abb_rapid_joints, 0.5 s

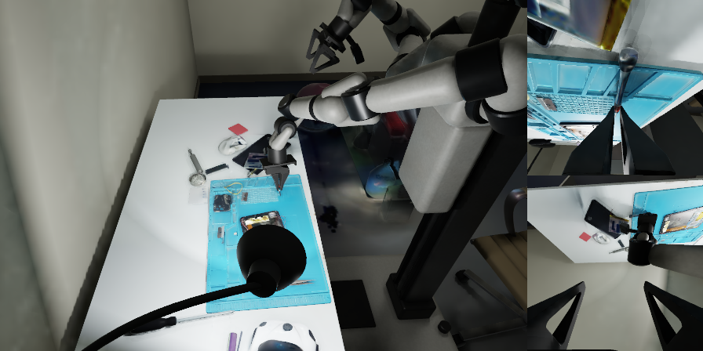R joints 51 81 115 -137 22 -66 -92, 284 -256 353, 58 -1 -81, 3 100 0, 89. L joints -50 -37 -98 -30 22 74 -46, 376 -105 17, -6 30 -95, -98 -19 0, 8. Camera 456 667 762, -3 -74 -67, -100 4 0
T_ROB_R: MoveAbsJ [51.2,80.6,114.8,-136.9,22.0,-66.3,-91.6], vmax, fine, tool0;
T_ROB_R: g_MoveTo 89.2;
T_ROB_L: MoveAbsJ [-50.5,-37.2,-98.5,-30.1,22.1,74.4,-45.8], vmax, fine, tool0;
T_ROB_L: g_MoveTo 8.0;

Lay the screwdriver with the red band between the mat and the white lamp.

T_ROB_L: MoveAbsJ [-56.4,-33.3,-97.2,-38.1,27.1,76.2,-44.3], vmax, fine, tool0;
T_ROB_L: g_MoveTo 0.0;
